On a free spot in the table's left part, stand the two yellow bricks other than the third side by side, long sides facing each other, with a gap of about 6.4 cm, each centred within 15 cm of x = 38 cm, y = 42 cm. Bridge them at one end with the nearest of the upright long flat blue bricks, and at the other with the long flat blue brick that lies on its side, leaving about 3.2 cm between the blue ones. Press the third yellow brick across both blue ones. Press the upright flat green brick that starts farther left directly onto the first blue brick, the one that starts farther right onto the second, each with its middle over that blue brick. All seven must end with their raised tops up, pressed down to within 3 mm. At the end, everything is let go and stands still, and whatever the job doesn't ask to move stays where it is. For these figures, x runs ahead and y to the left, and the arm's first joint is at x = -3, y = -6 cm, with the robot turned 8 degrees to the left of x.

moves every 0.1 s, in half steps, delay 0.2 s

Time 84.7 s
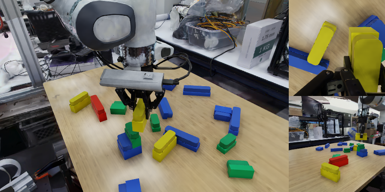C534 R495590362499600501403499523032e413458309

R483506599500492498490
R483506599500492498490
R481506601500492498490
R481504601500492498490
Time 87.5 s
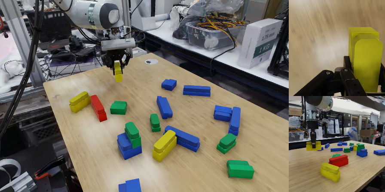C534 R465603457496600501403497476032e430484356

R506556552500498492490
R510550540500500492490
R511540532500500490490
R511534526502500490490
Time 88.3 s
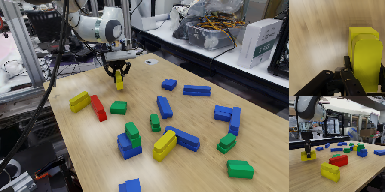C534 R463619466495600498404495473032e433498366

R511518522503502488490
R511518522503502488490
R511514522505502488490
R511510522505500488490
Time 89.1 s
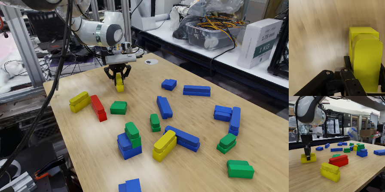C534 R463623466495600498404495473032e434501367

R509504516504502490490
R508504510502500492490
R508504506
R508504506
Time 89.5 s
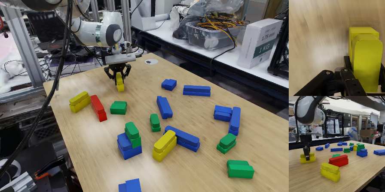C534 R464623468498600499404498473032e433501368

R508504504
R506504504
R504502502
hold
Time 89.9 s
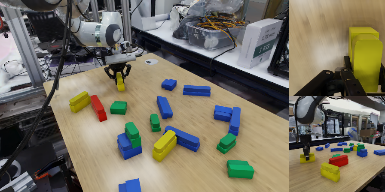C534 R464623468499600499404499472032e433501368

hold
R500502500500502500521
R500502500500500500521
R500500500500500500521
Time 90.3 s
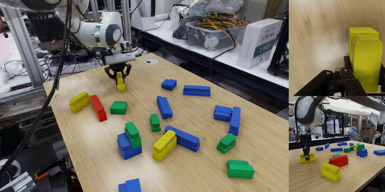C534 R464623468500600499404500473032e433501368

R500498500500500500514
R500464500502500500505
R500432498
R503410484500504502512
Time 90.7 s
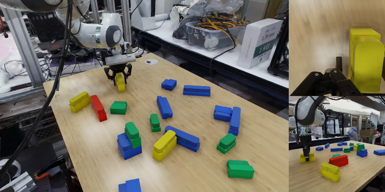C534 R465625468500600499404500473053e433502368

R506396466498508502512
R513408431496512504509
R518426405494518504500
R519452381494522506500
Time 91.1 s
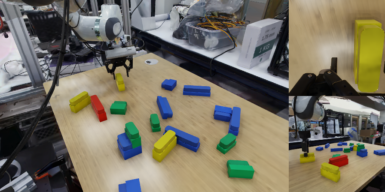C534 R467615471502600502403503475065e432498366

R516470373494524508500
R514480371496524508500
R514484377500524506500
R512484379502524506500
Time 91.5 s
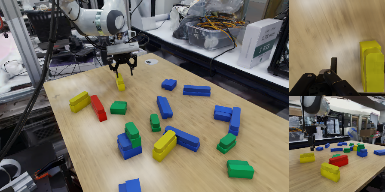C534 R474609459503600500401503484065e433490360

R511484381502524506500
R511482381502526506500
R511482383502526506500
R511482383502526506500
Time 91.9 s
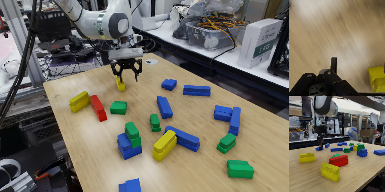C534 R480610445503600499400502496065e433483354

R511482385502524506500
R509482385502524506500
R509484387502524506500
R509484389504526504500
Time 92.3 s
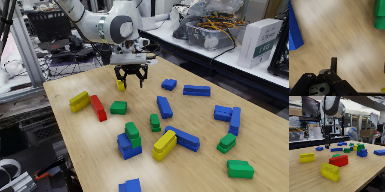C534 R486609431502600498400502508065e433478347

R509484391504526504500
R509484391504526504500
R509484391504526504500
R509484393504524504500
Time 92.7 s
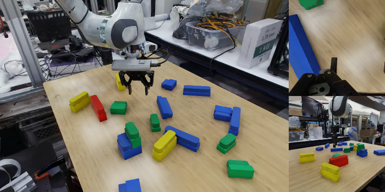C534 R492609417502600498402502520065e433474342

R509484393504524504500
R509486395504524504500
R509486395504526504500
R507486398504526504500
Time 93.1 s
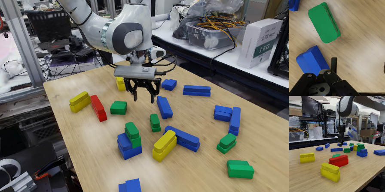C534 R498609403502600498405502531065e433471336

R507486400504526504500
R507486400504526504500
R507486402504524504500
R509488401504524504500
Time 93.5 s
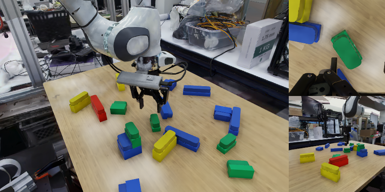C534 R504609389502600498410502543065e433469332

R510488403506524504500
R497488432506518504500
R495488438506516504500
R491490444506514504500
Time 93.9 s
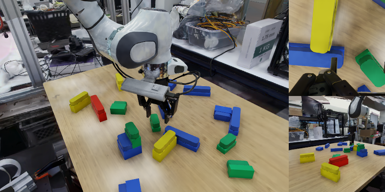C534 R509609375501600498416502554065e434468328

R492490446506512504500
R488490457504510502500
R486494461504508502500
R484496467506506502500
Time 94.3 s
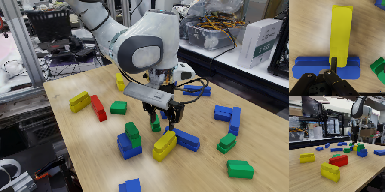C534 R512609368501600498420502560065e434467326

R485498469506506504500
R485498471506506504500
R485498473504504504500
R485500475504504502500
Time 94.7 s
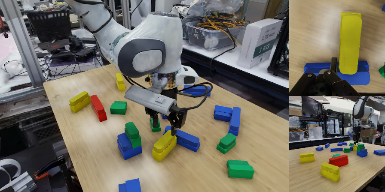C534 R514610364501600498422502563065e434467325

R485500477504504502500
R485502477504504502500
R483500483504502504500
R481500487506502504500
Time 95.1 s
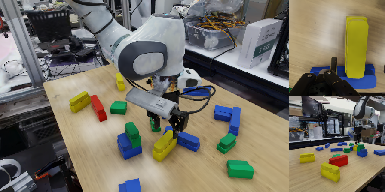C534 R515610361501600498424502565065e435467324

R480500491506500504500
R480500493
R480498493
R480498493
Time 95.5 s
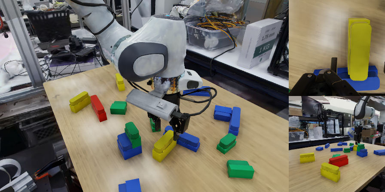C534 R515610360501600498425502566065e435467324

R482496495
R486494497
R490492500
R494492502
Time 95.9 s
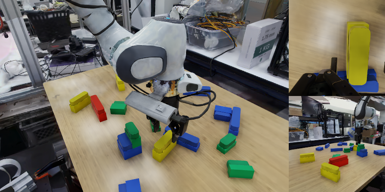C534 R513611359500600499424500565065e435467323

R496494502
hold
hold
hold
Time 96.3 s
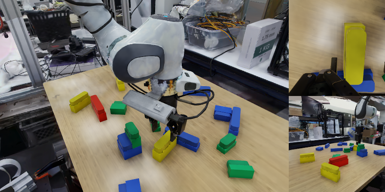C534 R512610359500600501424499565065e434466322

R502504500
R502504500
R502504500
R502504500
R502504500
R502504500
R502504500
R502504500
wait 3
R504500502
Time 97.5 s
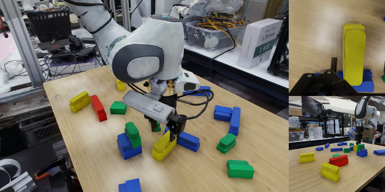C534 R512610359500600500424499565065e434466322

R504498502
R504498502
R506520502
R508536500
R508548500
R506542500
R506538502
R506530504
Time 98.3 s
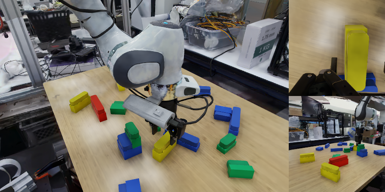C534 R512614358500600500425500566065e436468324

R506526506
R506524506
R506522504
R506522504
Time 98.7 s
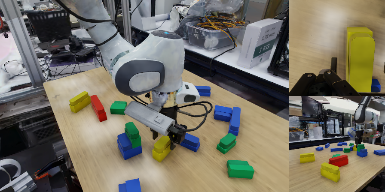C534 R513619358499600500425500566065e439470326

R504522504
R504518504
R502512506
R502506506
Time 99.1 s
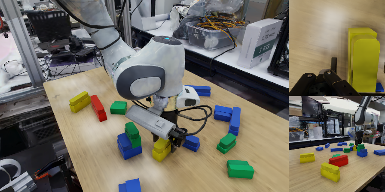C534 R513622358499600500425500566065e441471327

R502502506
R502500504
R502500504500498498460
R502500502500498500460
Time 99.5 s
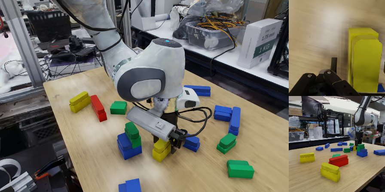C534 R513623358499600500425500566065e442472328

R500502502500498500460
R500502502500498500460
R500502500500500500460
R500500500500500500467
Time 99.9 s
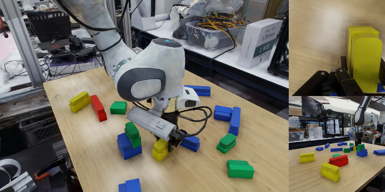C534 R514623359500600500424500565037e442472328

R500500500500500500468
R500500500500500500468
hold
hold
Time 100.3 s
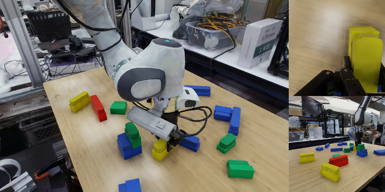C534 R514623359500600500424500565032e442472328

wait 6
R498470500
R498442500
R494414504
R486392507498498502490
R474382509498494502490
R467380514496494502490
R453390524494492502490
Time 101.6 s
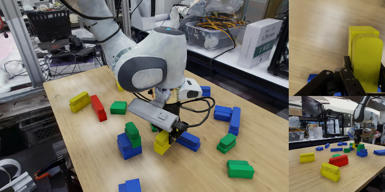C534 R515615361501600502423499564032e438469325

R443402531494490502490
R436418543494488502490
R430430547494486502490
R426448553494484502490
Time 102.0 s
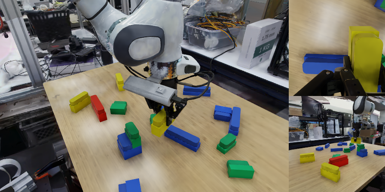C534 R512600367501600502420499560032e429464320

R424460556494482502490
R425472558494480500490
R426482555492480500490
R428490555492482500490
